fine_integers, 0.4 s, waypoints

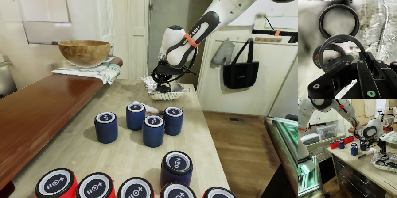R 711 -218 81, 26 -21 -94, 79 61 8, 6. Camera 372 624 440, 38 -80 -45, -89 -45 4
71120,-21769,8092,12545,25157,-1006,629

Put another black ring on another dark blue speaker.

69026,-21035,12505,12480,25286,-1098,44
